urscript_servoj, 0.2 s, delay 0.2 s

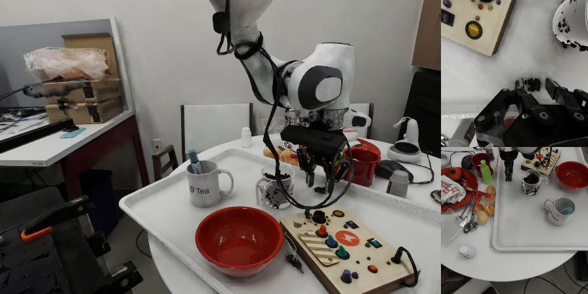R joints -5 66 -4 -74 4 140 -9, 706 -94 28, -3 0 -100, 0 100 0, 40. Camera 155 -369 396, 59 71 -39, 75 -66 -7
servoj([-0.0886, 1.1575, -0.0619, -1.2937, 0.0670, 2.4349, -0.1643])
rq_move(131)

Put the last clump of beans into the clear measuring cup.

servoj([-0.0857, 1.2039, -0.0648, -1.2497, 0.0647, 2.4634, -0.1576])
rq_move(133)
